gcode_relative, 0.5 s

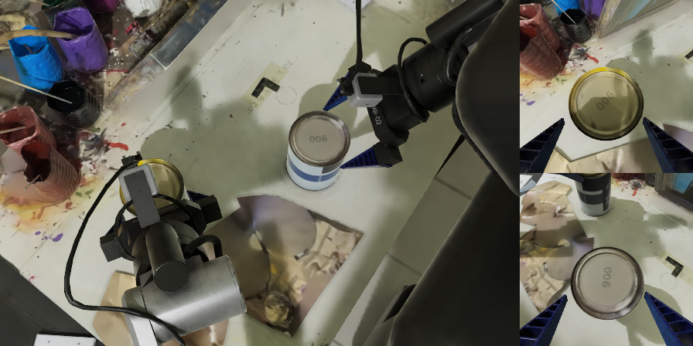R 272 -168 116, 47 53 -70, 75 -67 0, 103. L 427 92 116, 61 -38 -70, -53 -85 0, 103. Camera 139 222 937, 22 -30 -93, -81 -59 0

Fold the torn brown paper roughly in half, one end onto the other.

T1 G91 G1 X-9.3 Y-10.5 Z17.7 A0.0 B0.0 C0.0 S103.4
T2 G91 G1 X-15.8 Y10.0 Z17.7 A0.0 B0.0 C0.0 S103.4
